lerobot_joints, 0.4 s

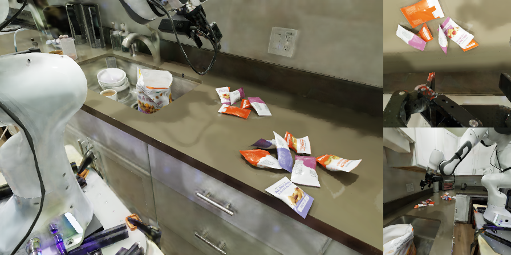R joints 66 3 -54 -131 -29 161 38, 623 120 227, 51 -11 -85, 3 99 -11, 89. Camera -18 -462 493, 56 59 -58, 73 -69 1
{"j1.pos": 65.9, "j2.pos": 2.6, "j3.pos": -54.4, "j4.pos": -130.7, "j5.pos": -29.3, "j6.pos": 160.5, "j7.pos": 38.3, "grip.pos": 100}

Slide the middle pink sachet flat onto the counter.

{"j1.pos": 67.2, "j2.pos": -3.7, "j3.pos": -54.9, "j4.pos": -132.8, "j5.pos": -32.2, "j6.pos": 157.1, "j7.pos": 40.6, "grip.pos": 100}
